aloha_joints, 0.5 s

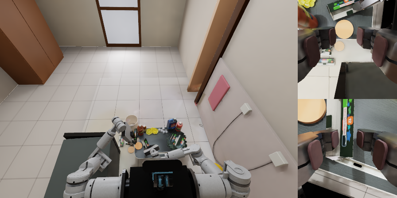R joints 144 -100 -23 76 28 -71 -95, 466 18 36, 44 7 -89, 36 -93 10, 50. L joints -118 -86 130 -102 -35 107 35, 491 180 197, 1 -28 -96, -100 -3 -1, 57. Camera -86 66 1549, 65 -3 -76, -3 -100 2
[-2.059, -1.504, 2.275, -1.780, -0.603, 1.869, 0.604, 0.56, 2.505, -1.739, -0.400, 1.333, 0.495, -1.245, -1.666, 0.49]

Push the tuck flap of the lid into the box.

[-2.056, -1.505, 2.274, -1.778, -0.606, 1.868, 0.604, 0.56, 2.409, -2.000, -0.541, 1.032, 0.476, -1.397, -1.694, 0.49]
